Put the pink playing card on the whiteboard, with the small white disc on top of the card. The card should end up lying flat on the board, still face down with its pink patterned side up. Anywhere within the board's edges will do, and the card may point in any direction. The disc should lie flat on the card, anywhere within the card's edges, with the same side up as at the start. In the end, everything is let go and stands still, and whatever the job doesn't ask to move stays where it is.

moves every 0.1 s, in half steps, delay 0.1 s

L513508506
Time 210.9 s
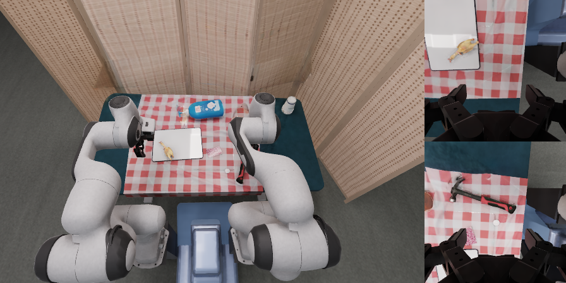C560 R549736383499600501506501400085e553652264 L425735378501600501505501400085e429653258

L527516511500498500500
L548528522500494500500
L557534527500492500500
L549530523
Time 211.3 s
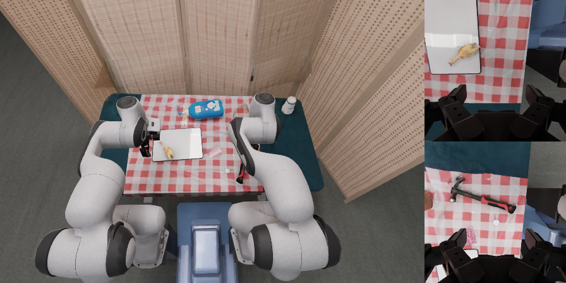C560 R549736383499600501506501400085e553652264 L431739380501600501508501400085e429652262

L548528522500496500500
L551528524500494500500
L561534528500494500500
L539522519
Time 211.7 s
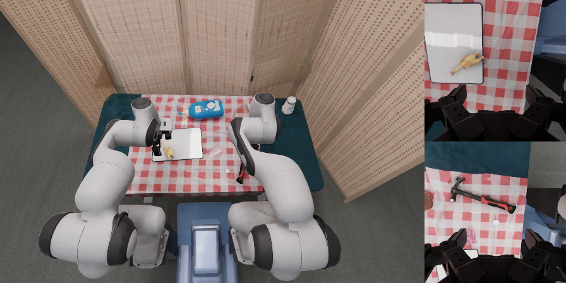C560 R549736383499600501506501400085e553652264 L442745385501600501511501401085e429649269

L535520518500496500483
L542522519500494500483
L565538527499494499486
L542526519
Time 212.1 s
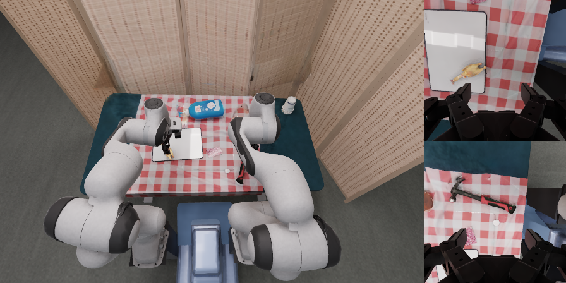C560 R549736383499600501506501400085e553652264 L451751389500600501515501401070e431647277

L534518520500496500500
L541522521
L565536527500496500500
L539526519
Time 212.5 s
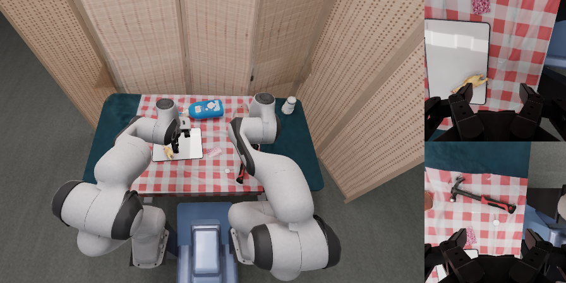C560 R549736383499600501506501400085e553652264 L461756393501600501517501401068e432645285

L531518520500496500500
L541522521501494501500
L564538528499494501500
L539526519
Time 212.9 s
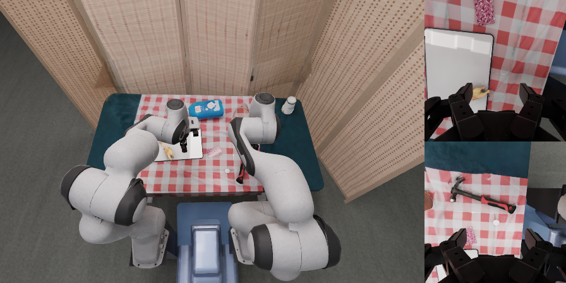C560 R549736383499600501506501400085e553652264 L470761397501600501521501402068e434645295

L531518520500496500500
L541520521501494501500
L564538525
L541528521
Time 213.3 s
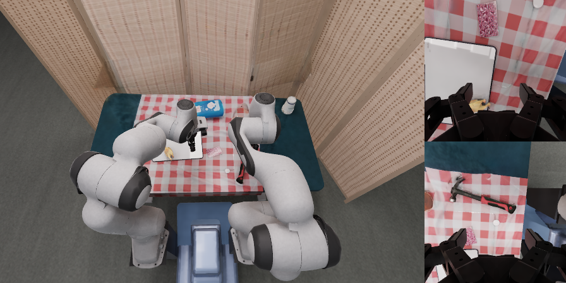C560 R549736383499600501506501400085e553652264 L479767401500600500524500403068e435646305

L529520521500496500500
L541520521501492501500
L565536527500494500500
L542528519
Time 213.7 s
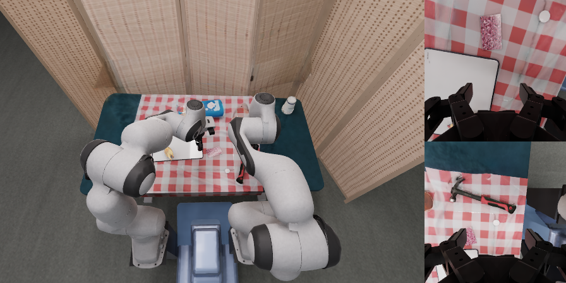C560 R549736383499600501506501400085e553652264 L488772405500600500527500404068e437648315

L528524520500496500500
L538524521501494501500
L562542524501494501500
L541530518
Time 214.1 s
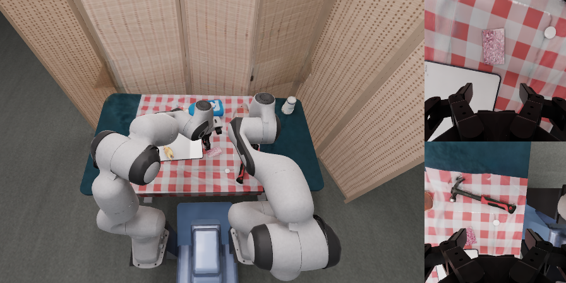C560 R549736383499600501506501400085e553652264 L497778409500600500530500405068e439652325

L524530519
L525538517500496500500
L543556518
L530542514
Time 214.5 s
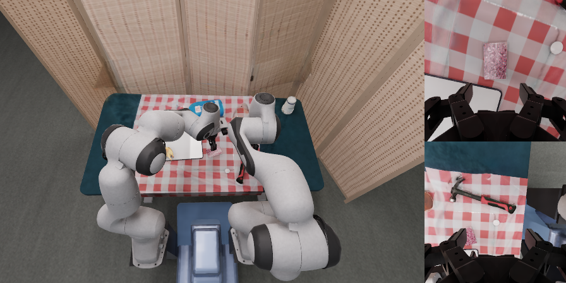C560 R549736383499600501506501400085e553652264 L504786412500600500532500405068e442656334

L508526512
L499524504
L504536501500498500500
L507534501
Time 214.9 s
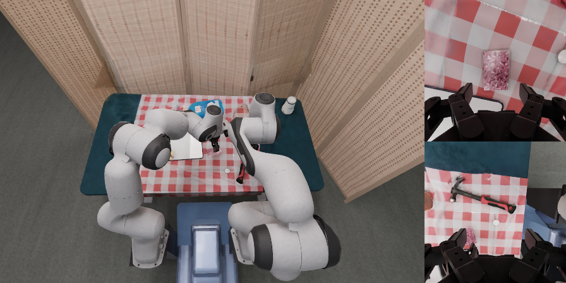C560 R549736383499600501506501400085e553652264 L506793413500600500533500406068e444661340

L503520506
L502514504
L503516503
L503518503
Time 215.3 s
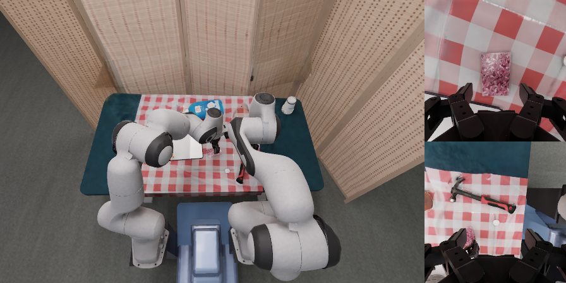C560 R549736383499600501506501400085e553652264 L507797413501600500533499406068e446663343

L503516503
L503514503
L503510503
L500506503
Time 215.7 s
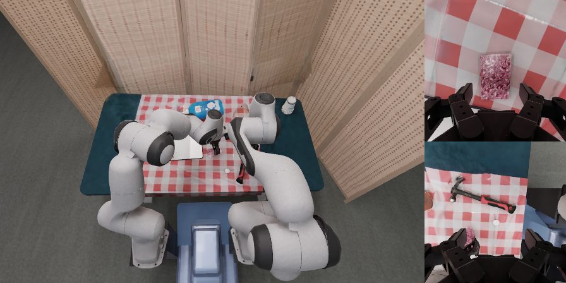C560 R549736383499600501506501400085e553652264 L507800413501600500533499406068e446664344

hold
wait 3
L501510501
L501522501
L501532501
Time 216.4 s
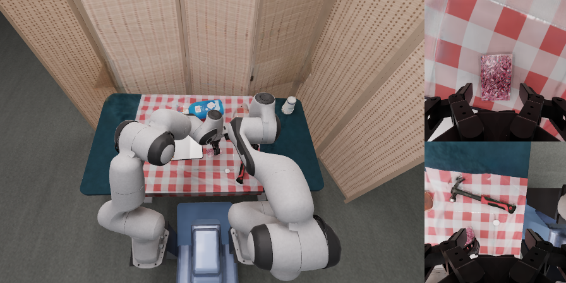C560 R549736383499600501506501400085e553652264 L507801414500600500533500406068e447665345

L501532501
L500524503
L501512501
L501510501
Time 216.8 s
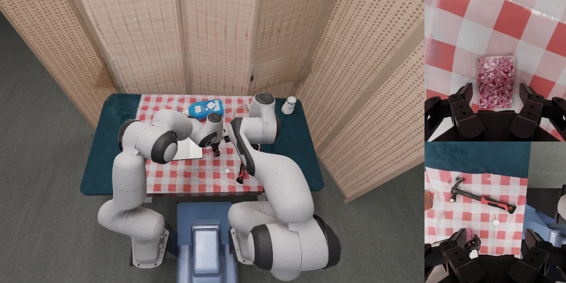C560 R549736383499600501506501400085e553652264 L507807414501600500533500406068e448668348

L501512501
L500518503
L500518503
L500514503
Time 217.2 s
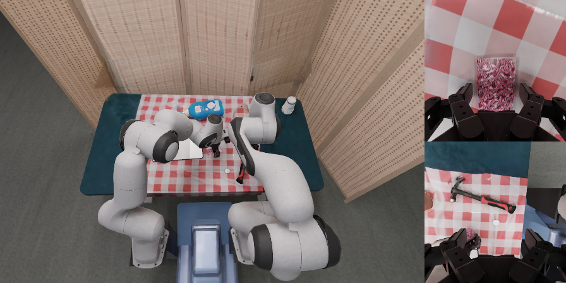C560 R549736383499600501506501400085e553652264 L507810414501600500533500406068e449670349

L501512501
L501506501
L500504500
L500504500
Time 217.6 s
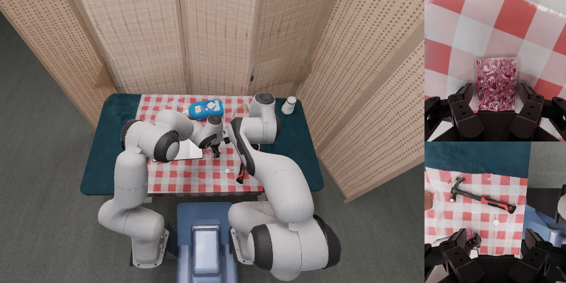C560 R549736383499600501506501400085e553652264 L507811414500600500533500406068e449670350

L500504500
L500504500
L500504500
L500504500
L500504500
L500504500
L500504500
L500504500
L500504500
L500504500
L500500500
L500496500
L500496500500500500460
L500496500499500501460
L501498499499500501460
L501502499500500500460
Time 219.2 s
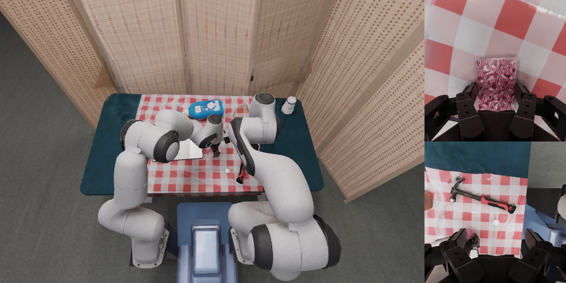C560 R549736383499600501506501400085e553652264 L507810414500600500533500406052e449670349

L499504499500500500460
L499504499500500500460
L499504499500500500460
L500504500
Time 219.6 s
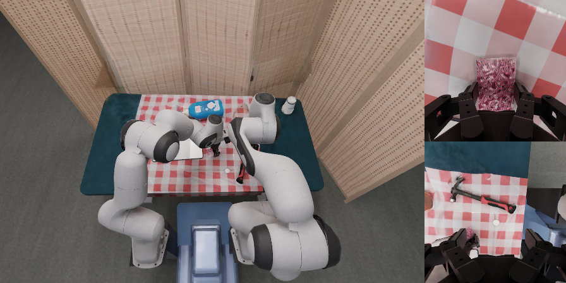C560 R549736383499600501506501400085e553652264 L508810414500600500533500406050e449669348

L500504500
L500504500
L500504500
L500504500
L500504500
L500504500
L500504500
L500504500
L500504500
L500490500
L500474500
L494442500
L489418498
L459420503
L435436509
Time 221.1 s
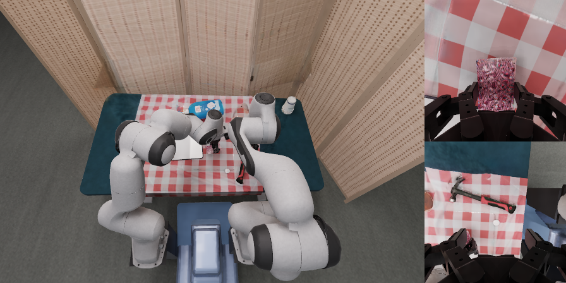C560 R549736383499600501506501400085e553652264 L506798415500600501533501406050e446664344

L424466512
L430482512
L449492505
L445494510
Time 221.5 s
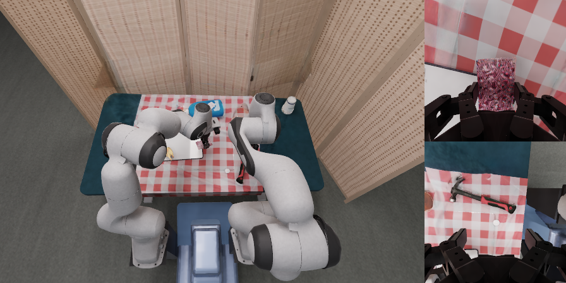C560 R549736383499600501506501400085e553652264 L491792418500600500533500406050e440659339

L437496513
L438498511
L441508511
L448512510
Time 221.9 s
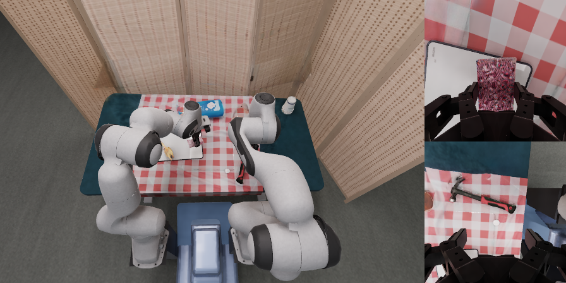C560 R549736383499600501506501400085e553652264 L479792420500600500533500406050e436658338

L451514509
L471508506
L489514503
L497520500
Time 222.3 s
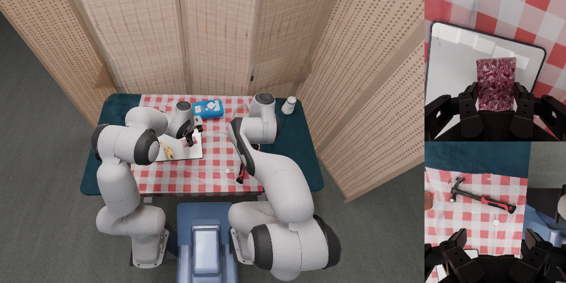C560 R549736383499600501506501400085e553652264 L470795422500600500533500406050e434658339

L492526503
L492520503
L494512503
L496510502
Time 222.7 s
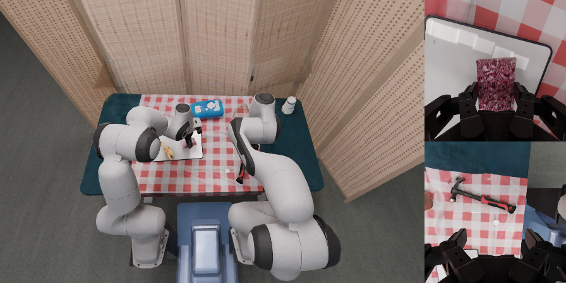C560 R549736383499600501506501400085e553652264 L469799422500600500533500406050e434660342

L494512503
L494512503
L497512503
L499506501
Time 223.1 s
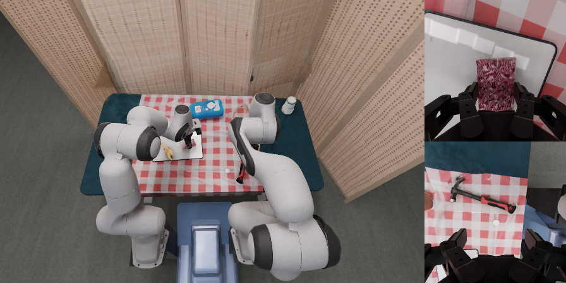C560 R549736383499600501506501400085e553652264 L468802422500600500533500406050e434661343

hold
hold
hold
hold
hold
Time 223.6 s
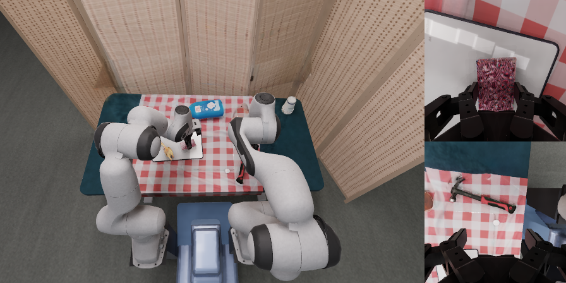C560 R549736383499600501506501400085e553652264 L468803422500600500533500406050e434662344

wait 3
L499508501
L499516501
L500518503
L503516503
L503514503
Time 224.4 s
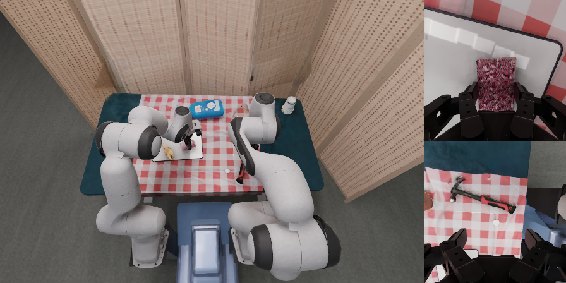C560 R549736383499600501506501400085e553652264 L467805422500600500533500406050e434663345

L501516501
L500518503
L500512503
L502506504
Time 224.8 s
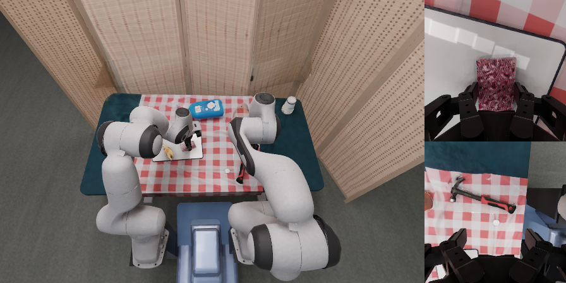C560 R549736383499600501506501400085e553652264 L467808422500600500533500406050e434664347

L503502503
hold
hold
L500502503500500500525
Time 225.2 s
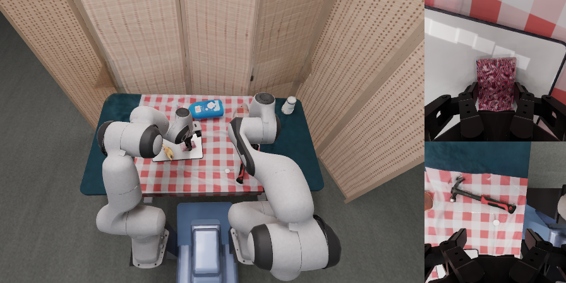C560 R549736383499600501506501400085e553652264 L467808422500600500533500406050e434664347

L500500503500500500525
L501498501500500500525
L501498499500500500518
L500498497500500500509
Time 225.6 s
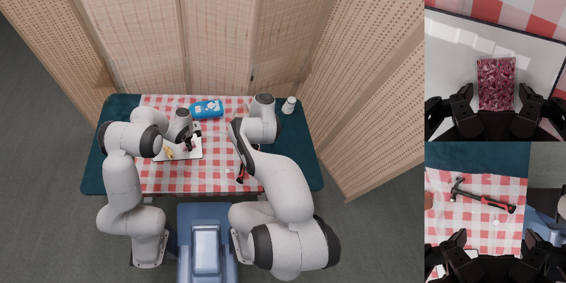C560 R549736383499600501506501400085e553652264 L468808423500600500533500406075e434664347

hold
hold
hold
R493514499 L500482500
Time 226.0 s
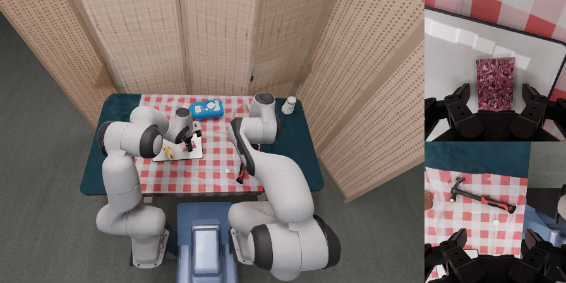C560 R549736383499600501506501400085e553652265 L468808423500600500533500406075e434664347

R487528499 L500466500
R476550500 L499442499
R470560500 L498432496
R473552500 L498440496
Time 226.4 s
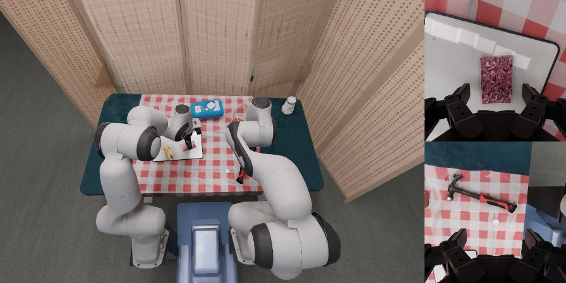C560 R546743383500600501506501400085e553652266 L467800423499600500533501406075e434660342

R475550501500500500470 L488442492499500499510
R473554500500500500470 L480444490499500499510
R467566500500500500474 L471434487499500499507
R479542500500500500482 L485458492
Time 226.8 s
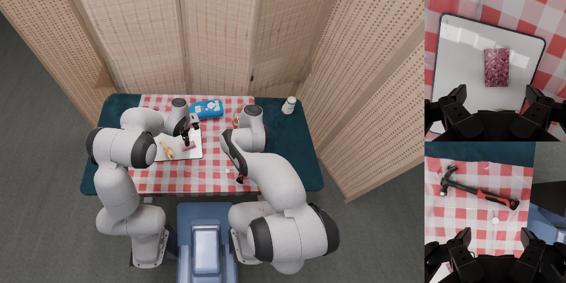C560 R540756382500600500506500400063e553649271 L463785422499600500534500406085e432654332

R482536502500500500491 L480470487
R477544501 L462474482
R466568499 L442454477
R479546500 L464466486
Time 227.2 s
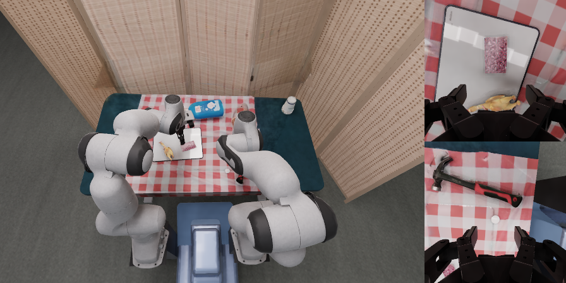C560 R536764382500600500506500400055e552648277 L457779419500600500534500406085e431651326

R483536501 L471482484
R480544501 L458490481
R472570499 L432476476
R480546501 L457480482
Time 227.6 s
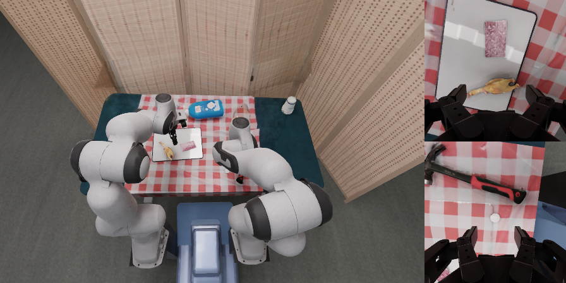C560 R532774382500600500506500400055e551646285 L447774416500600500534500406085e430648318

R487538502 L468486485
R486546501 L458488481
R480572498 L431476475
R486550501 L457482482
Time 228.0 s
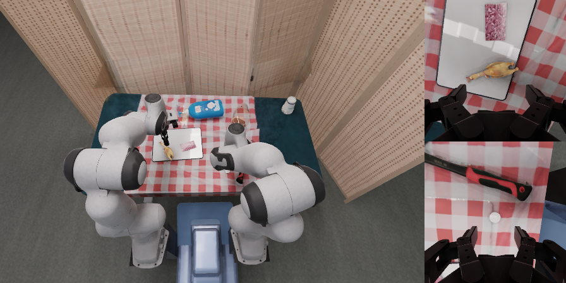C560 R528787381500600500506500400055e549645298 L435770411500600500534500406085e429646311

R493540505 L468486485
R497548503 L459486482
R497574500 L431478475
R499550501 L457484482
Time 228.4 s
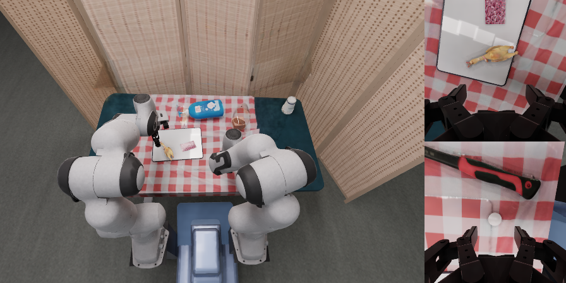C560 R527796381500600500506500400055e547645309 L427767408500600500534500406085e429645306

R500512506 L468488485
R499490504 L458486484
L437478478
L454482482
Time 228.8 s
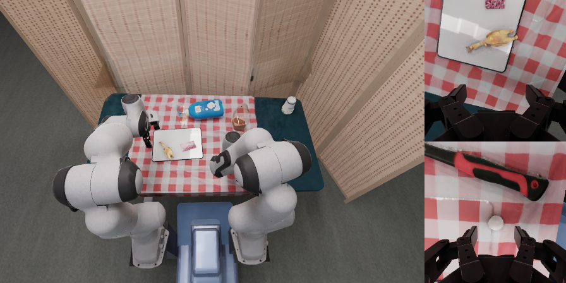C560 R527799382500600500506500400055e546647316 L414763404500600500534500406085e428645300

L475490488
L477492490
L468490487
L473490489
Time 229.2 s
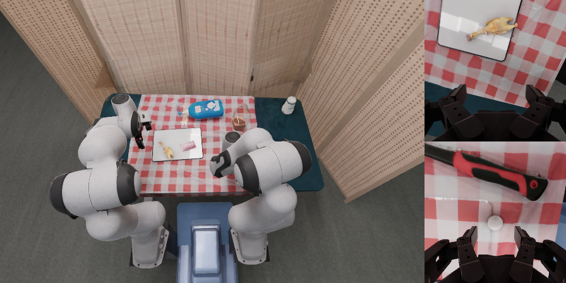C560 R527799381500600500506500400055e546647316 L409760401500600500534500406085e428645297

L483494492
L486494495
L486494495
L486494495
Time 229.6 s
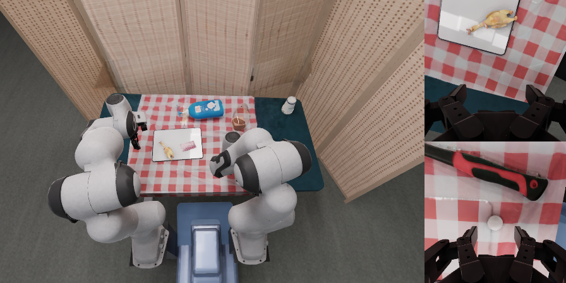C560 R527799381500600500506500400055e546647316 L406759400500600500534500406085e428645295

L488496495
L487496494
L493496496
L496498499
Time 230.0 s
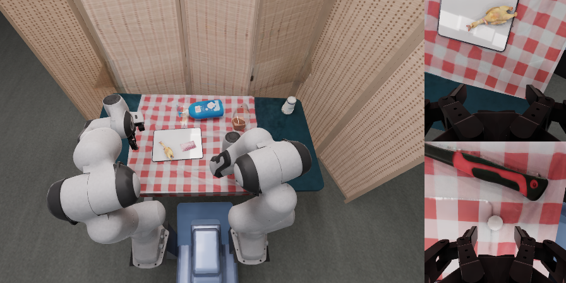C560 R527799381500600500506500400055e546647316 L403759399500600500534500406085e428645295

hold
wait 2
R500516500
R499528501
R500528503
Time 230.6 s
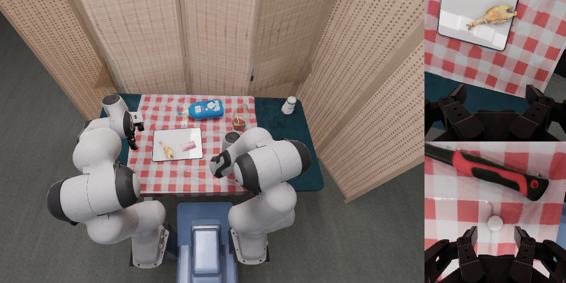C560 R527801381500600500506500400055e546647318 L403758399500600500534500406085e428645294

R500520503
R501512501
R501516499
R501516501
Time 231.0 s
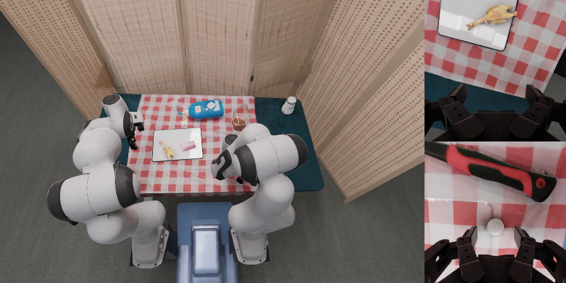C560 R526805381500600500506500400055e546649324 L403759399500600500533500406085e428645294

R501514501
R499514501
R500514500
R501508501500500500460
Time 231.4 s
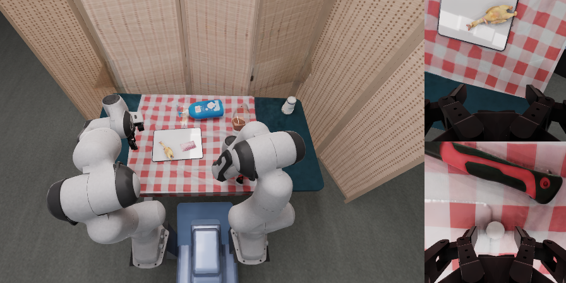C560 R527809381500600500506500400055e545650328 L403759399500600500533500406085e428645294

R501502501500500500460
R500498500500500500460
R500498500500500500460
R501498499500500500466
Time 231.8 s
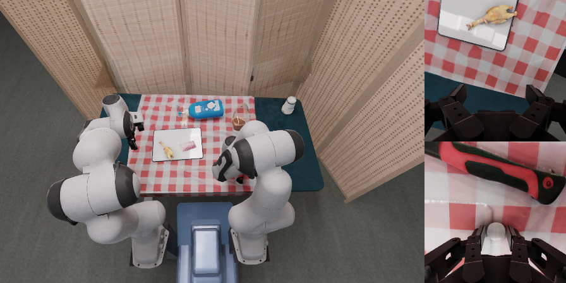C560 R527809382500600500506500400030e545651330 L403759399500600500533500406085e428645294

R501496496500500500473
R501498499500500500473
R500496500500500500473
hold
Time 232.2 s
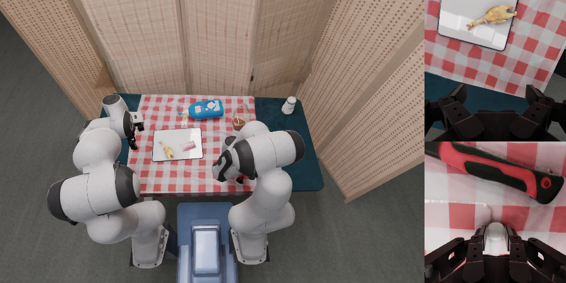C560 R527809382500600500506500400027e545651329 L403759399500600500533500406085e428645294

hold
R503480500
R503464500
R490434505
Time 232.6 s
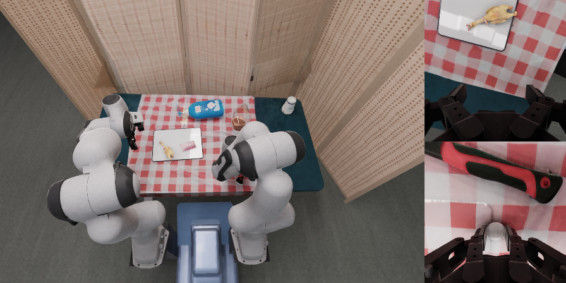C560 R527807382500600500506500400027e546650326 L403759399500600500533500406085e428645294

R479418508
R460434523
R451460531
R448484534
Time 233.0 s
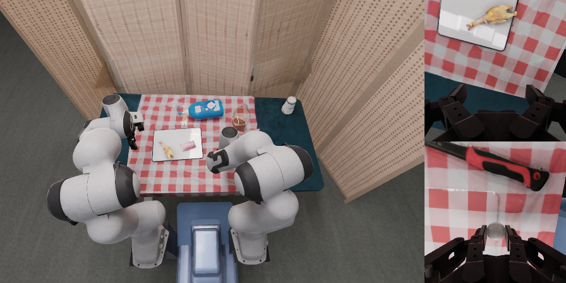C560 R521793385500600501506501400027e546646311 L403759399500600500533500406085e428645294

R448490536
R445490539
R441500538
R442502540
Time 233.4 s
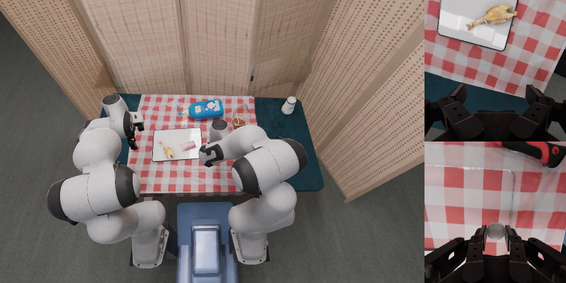C560 R510790393499600500506500400027e544647317 L403759399500600500533500406085e428645294

R445500539
R444500538
R444502538
R442502540
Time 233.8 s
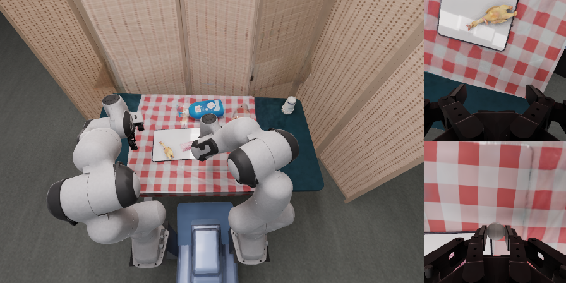C560 R498790401499600500506500400027e541650326 L403759399500600500533500406085e428645294

R444500541
R442500540
R442502540
R444502538
